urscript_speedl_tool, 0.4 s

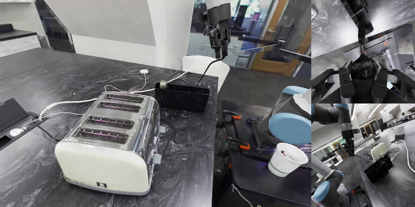R 258 165 579, 26 94 -24, 68 0 74, 50. Camera 462, 2 57 82, 100 -3 0

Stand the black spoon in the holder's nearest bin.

speedl(in_tool([0.019, 0.004, 0.079, -0.01, 0.15, -0.03]), a=5)
rq_move(224)
